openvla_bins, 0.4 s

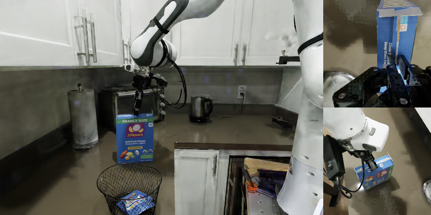R -113 21 822, -18 94 30, 13 32 -94, 14. Camera 447, 0 -97 -23

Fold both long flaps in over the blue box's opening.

128 128 128 127 128 127 39
